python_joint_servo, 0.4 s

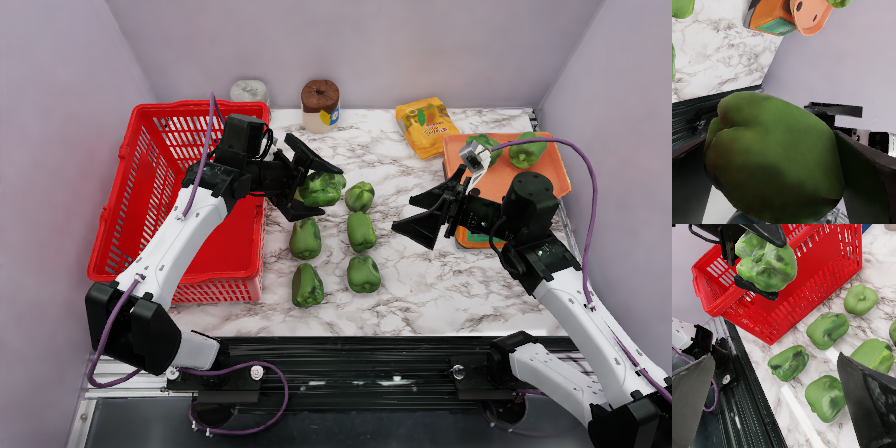R joints 18 52 45 0 -45 22, 232 -89 315, 44 89 -8, 78 -43 -46, 103. L joints -19 80 75 -38 37 -76, 294 65 290, 34 -76 -55, 46 -38 80, 88. Camera -159 45 959, 49 0 -87, 0 -100 0
right.servo_j([0.320, 0.909, 0.787, 0.007, -0.784, 0.391])
right.gripper.move(0.103)
left.servo_j([-0.339, 1.405, 1.306, -0.655, 0.651, -1.327])
left.gripper.move(0.088)

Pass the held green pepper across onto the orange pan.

right.servo_j([0.361, 0.950, 0.780, 0.077, -0.766, 0.412])
right.gripper.move(0.104)
left.servo_j([-0.465, 1.401, 1.051, -0.082, 0.724, -1.678])
left.gripper.move(0.047)
